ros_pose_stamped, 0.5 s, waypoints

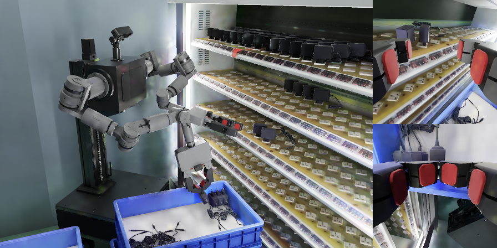R 516 -74 107, 16 17 -97, -74 -63 -23, 2. L 657 86 419, 98 -5 -21, -3 -100 5, 106. Camera 986 -1615 1076, -32 88 -34, 94 34 0
right_pose: {position: {x: 0.5161, y: -0.0744, z: 0.1066}, orientation: {x: -0.901, y: 0.418, z: -0.037, w: 0.111}}
right_gripper: {position: 0.0017}
left_pose: {position: {x: 0.6573, y: 0.0859, z: 0.4194}, orientation: {x: 0.777, y: 0.004, z: 0.629, w: 0.032}}
left_gripper: {position: 0.1060}

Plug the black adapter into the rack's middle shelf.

right_pose: {position: {x: 0.5405, y: -0.1196, z: 0.2393}, orientation: {x: -0.863, y: 0.414, z: -0.028, w: 0.289}}
right_gripper: {position: 0.0000}
left_pose: {position: {x: 0.6285, y: 0.0207, z: 0.4178}, orientation: {x: 0.795, y: 0.151, z: 0.533, w: 0.248}}
